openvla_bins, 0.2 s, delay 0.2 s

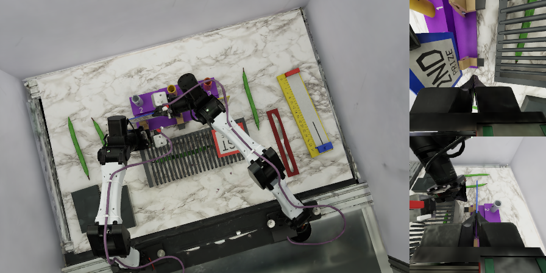R -174 -80 1191, -94 24 25, -23 -97 6, 2. L -239 -4 1257, 36 -26 89, 24 95 19, 0. Camera 1342, 0 -11 -99

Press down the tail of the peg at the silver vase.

128 128 128 128 128 128 0 129 128 130 127 128 128 0
